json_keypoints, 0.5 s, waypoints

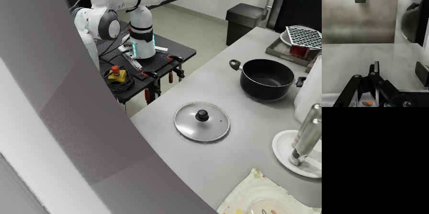R 166 -406 -270, 5 -7 -100, 100 -2 6, 58. Camera 891 -884 783, -49 57 -67, 76 65 0
{"arm": {"points": [159.5, -397.9, -150.4, 126.8, -405.6, -272.2, 205.1, -407.2, -267.8]}}

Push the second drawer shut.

{"arm": {"points": [172.6, -435.6, -146.4, 120.8, -466.6, -257.2, 197.8, -473.4, -264.1]}}
